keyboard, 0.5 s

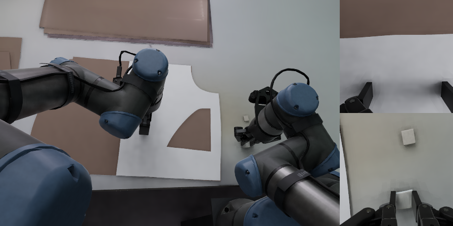R 342 848 258, 0 100 -1, 100 0 -4, 23. L 32 863 331, 0 100 0, 5 0 100, 88. Camera 866, 12 92 37, 99 -12 0

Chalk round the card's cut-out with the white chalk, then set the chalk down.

R> d4 f2 x22 L> x1
